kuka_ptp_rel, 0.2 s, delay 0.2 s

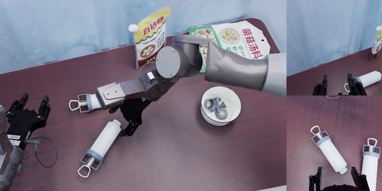R joints 73 27 -89 -88 36 31 46, 389 77 106, -8 59 -81, 98 17 3, 64. L joints 25 42 -9 -124 -39 21 -8, 463 261 193, 89 -37 -26, -39 -92 0, 44. Camera 105 85 846, 42 -11 -90, -26 -97 0

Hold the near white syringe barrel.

R: PTP_REL {A1 1.38, A2 -4.86, A3 -1.83, A4 7.34, A5 -1.88, A6 -7.73, A7 6.45}
R: GRIP(64.2)
L: GRIP(45.1)
